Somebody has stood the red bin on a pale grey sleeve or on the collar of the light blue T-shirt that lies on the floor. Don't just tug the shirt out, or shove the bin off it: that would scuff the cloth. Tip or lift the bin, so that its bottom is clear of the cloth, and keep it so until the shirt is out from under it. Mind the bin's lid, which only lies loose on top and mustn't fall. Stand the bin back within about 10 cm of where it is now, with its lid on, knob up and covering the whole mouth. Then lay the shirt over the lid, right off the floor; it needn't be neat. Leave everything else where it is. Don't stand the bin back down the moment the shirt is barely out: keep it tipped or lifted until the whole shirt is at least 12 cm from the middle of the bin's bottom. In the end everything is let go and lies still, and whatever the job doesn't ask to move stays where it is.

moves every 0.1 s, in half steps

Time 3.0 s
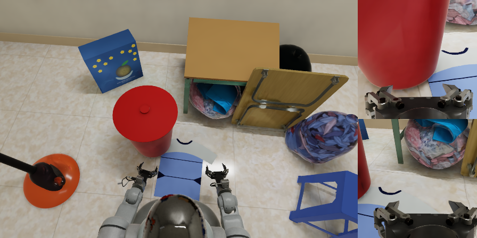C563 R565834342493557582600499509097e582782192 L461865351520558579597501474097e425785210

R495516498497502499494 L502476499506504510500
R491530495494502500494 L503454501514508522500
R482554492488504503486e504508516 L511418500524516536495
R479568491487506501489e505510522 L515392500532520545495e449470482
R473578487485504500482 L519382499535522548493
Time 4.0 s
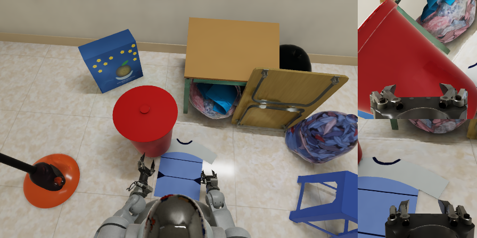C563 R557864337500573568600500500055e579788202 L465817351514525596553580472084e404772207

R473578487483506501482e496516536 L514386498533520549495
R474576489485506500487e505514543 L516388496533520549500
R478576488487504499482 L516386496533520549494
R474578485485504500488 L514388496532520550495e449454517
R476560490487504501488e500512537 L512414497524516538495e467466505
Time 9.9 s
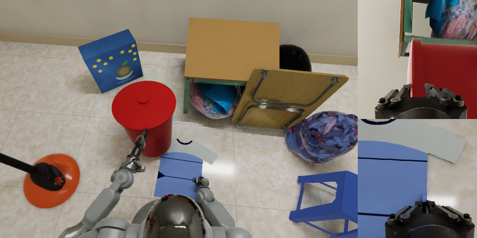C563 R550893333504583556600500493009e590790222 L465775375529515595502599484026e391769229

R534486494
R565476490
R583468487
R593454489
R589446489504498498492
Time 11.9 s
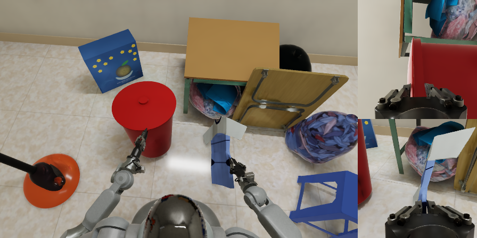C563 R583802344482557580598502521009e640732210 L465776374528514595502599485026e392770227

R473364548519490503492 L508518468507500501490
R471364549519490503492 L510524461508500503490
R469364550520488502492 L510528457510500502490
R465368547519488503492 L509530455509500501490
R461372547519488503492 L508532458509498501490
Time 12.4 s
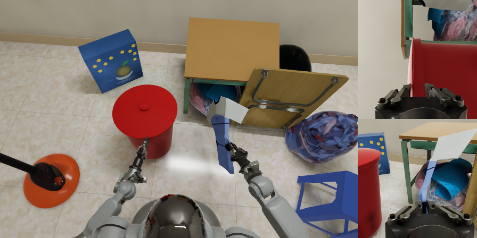C563 R576769356472543586595502530009e641729214 L467781363528505596500600494026e393768217

R451378549519486503492 L508532462509500501490
R444384547517486504492 L507530465507500501490
R438396548514486503492 L504524474
R433404547513486501492 L503520481502500499490
R424416547510486498492 L501514491500500500514
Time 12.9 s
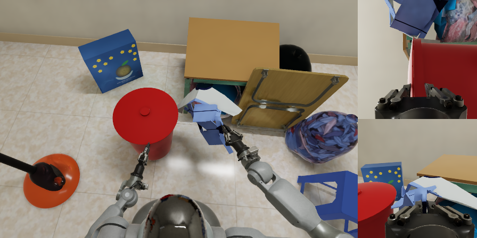C563 R560740368460528587591504540009e646703234 L468785357528500596499600500027e395767212

R417420550510484498492 L500512496498500501512
R404416551512482497492 L501510497498500501528
R401412552513484501492 L499514498498498501521
R396410552514482503492 L496514484498498501517
R396412552512482504492 L492518471496498500508
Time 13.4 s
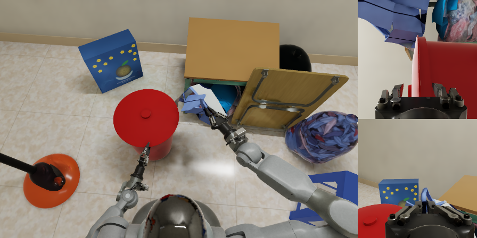C563 R537720381448519583585502553009e636675258 L469784355528498596499600502057e395765210

R398418547510484504492 L484514452496500500513
R396426541510484504492 L477510440496502500511
R397446532510484502492 L447504451494508502507
R396462526507484501492 L420496469494512502500
R395484514504486498492 L395488483497512503500e444392485
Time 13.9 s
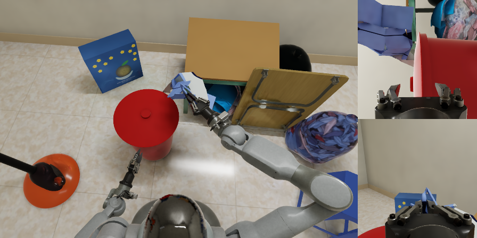C563 R513707390437512577578501563009e623666276 L456781345535500594500600500069e385748203

R394494505504486498492 L387490484495514504500
R391516494499484498492 L378494488493514505500
R393532488497486497492 L378492488495514504500
R389548479495486493492 L375494487495514504500
R389556473495486493492 L372496489493512505500
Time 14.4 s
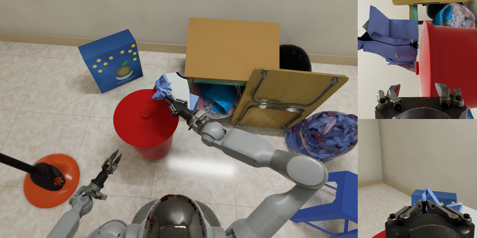C563 R487714387429515569570500572009e608665292 L428775341549502587499600498069e378726201

R390560470495486493492 L396498494495508504500
R393562471495486493492 L422502496495504504500
R396562474495488493492e435524557 L457508496
R402566474493488494492e436532555 L480510498
R409568475493488494492 L492512497
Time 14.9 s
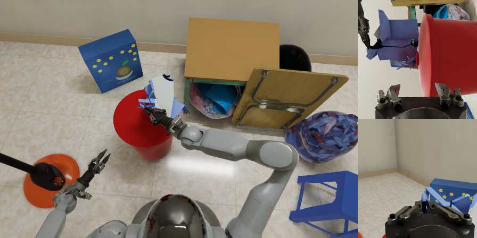C563 R462731381424523560562500578009e592670306 L416773340552504585497600497069e377722201

R417568478495490493492 L494512496
R424572480494492492492 L494512496
R429574480494492492492e452554540 L494512496
R438578482494494492492e460566539 L495510498
R444578486495496493492 L497506499e494490507
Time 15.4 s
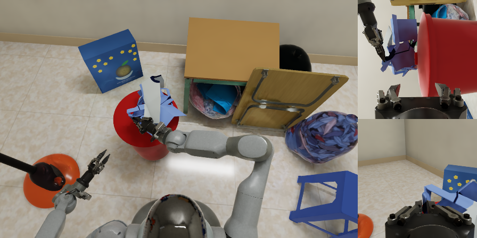C563 R445750377422531554557500582009e579681315 L416775340552504585497600496069e377722201

R447576487495496493492 L499504498e494490507
R449582487494496492492e461568527
R461568490495496493492e479570522
R472544495497498497492
R485516500
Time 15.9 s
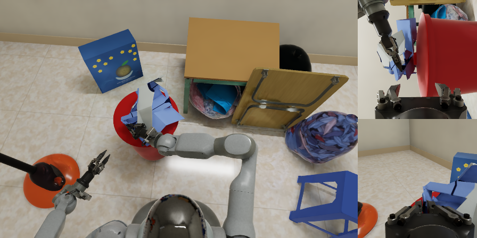C563 R436765374423537551555500583009e571693320 L416775340552505585497600496069e376721201

R495506498e502516504
Re507512501
hold
hold
hold
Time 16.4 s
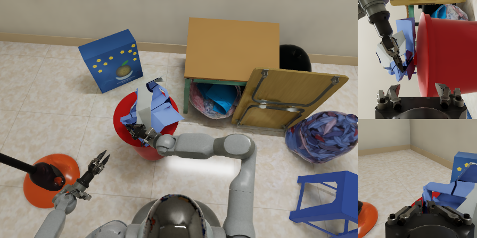C563 R435766374423537551555499584009e571694321 L416775340552505585497600496069e376720201

hold
hold
hold
hold
hold
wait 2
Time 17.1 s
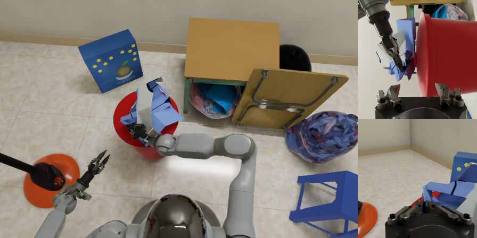C563 R435766374423537551555499584009e571694321 L416775340552505585497600496069e376720201

R500500500500500500516
R500500500500500500516
R500500500500500500513
hold
hold
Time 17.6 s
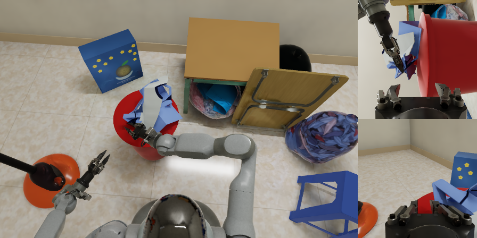C563 R435766374423537551555499584024e571694321 L416775340552505585497600496069e376720201

hold
hold
R500498500500500500517
R500494500500500500517
R512480493500500500516e529512497
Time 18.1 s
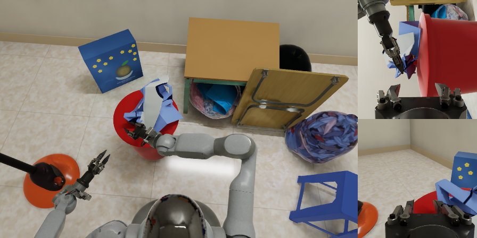C563 R436765374423538551555499584039e573694320 L416775340552505585497600496069e376720201

R522466486500500500508e547508493
R542438476
R553416465
R558406463
R557412461e580464462
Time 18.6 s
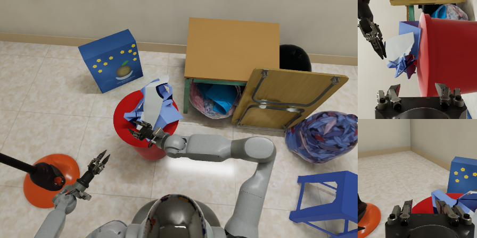C563 R447748366423538551555499584045e587687315 L416775340552505585497600496069e376720201

R546430470e563478469
R532446478
R515472489
R505490496
hold
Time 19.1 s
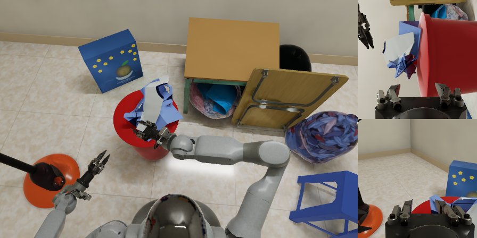C563 R453740363423537551555499584045e595684311 L416775340552505585497600496069e376720201

hold
hold
hold
hold
hold
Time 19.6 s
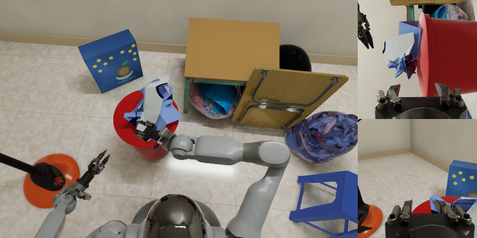C563 R453740363423538551555499584045e596684311 L416775340552505585497600496069e376720201

hold
hold
hold
hold
hold
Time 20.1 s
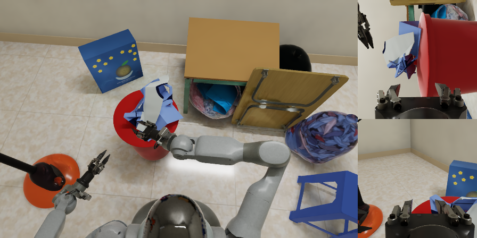C563 R453740363423538551555499584045e596684311 L416775340552505585497600496069e376720201

done
